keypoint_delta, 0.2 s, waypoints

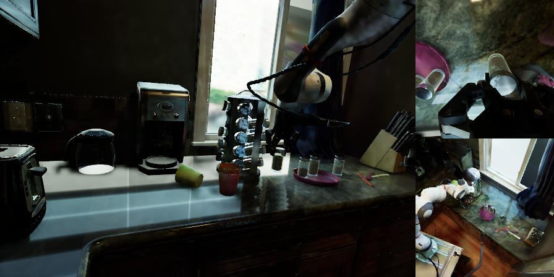R 290 214 888, -4 99 16, -97 0 -24, 43. Camera 349, 1 19 98, 100 -7 0

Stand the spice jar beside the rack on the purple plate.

R501501503462499490540500510
